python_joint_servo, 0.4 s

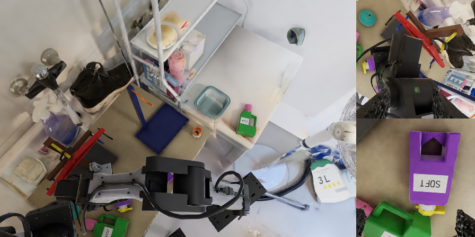R joints 52 124 85 -46 1 72, 252 179 171, 6 6 -100, -33 -94 -8, 83. L joints 28 61 87 -82 13 -43, 211 222 494, 59 7 -81, 75 -41 51, 42. Camera 71 30 987, 32 -23 -92, -58 -81 0
right.servo_j([0.916, 2.157, 1.477, -0.802, 0.012, 1.254])
right.gripper.move(0.083)
left.servo_j([0.490, 1.058, 1.512, -1.424, 0.229, -0.750])
left.gripper.move(0.042)

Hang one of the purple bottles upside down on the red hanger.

right.servo_j([0.920, 2.206, 1.438, -0.795, -0.002, 1.267])
right.gripper.move(0.084)
left.servo_j([0.502, 0.996, 1.509, -1.416, 0.240, -0.720])
